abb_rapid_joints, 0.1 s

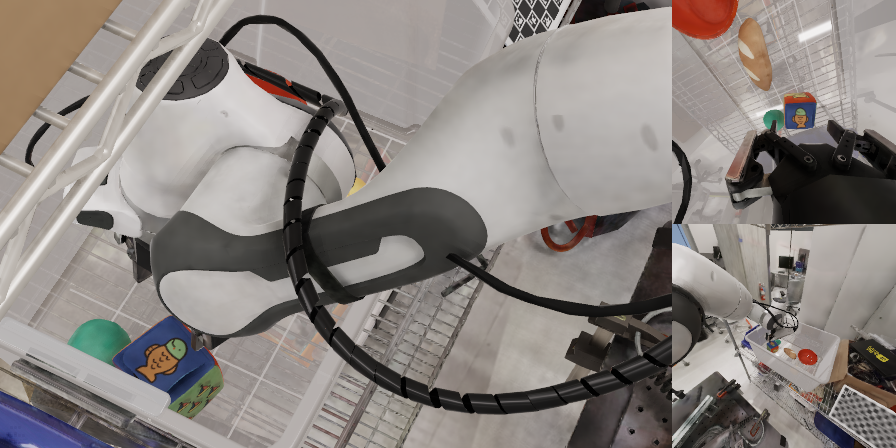R joints 2 43 7 -88 5 136 -66, 718 128 150, 6 15 -99, -94 34 0, 88. Camera 373 419 1108, 24 -41 -88, -87 -50 0
MoveAbsJ [2.0,43.2,7.4,-88.2,5.1,136.0,-66.4], vmax, fine, tool0;
g_MoveTo 87.7;

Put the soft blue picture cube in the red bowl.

MoveAbsJ [1.0,42.4,8.8,-90.0,6.1,137.0,-68.5], vmax, fine, tool0;
g_MoveTo 87.8;
